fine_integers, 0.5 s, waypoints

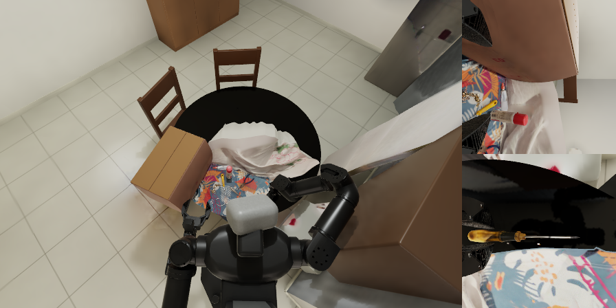R 388 -229 37, 21 -17 -96, 64 77 0, 20. L 271 242 200, 96 -11 -25, -11 -99 -1, 92. Camera -36 59 1340, 46 1 -89, 2 -100 0
38762,-22901,3749,9829,27048,-1349,2031,27097,24162,20016,24344,-1462,18844,9240

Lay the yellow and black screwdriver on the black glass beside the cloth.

38760,-22904,1945,9822,27054,-1367,392,27097,24162,20016,24344,-1462,18844,9240
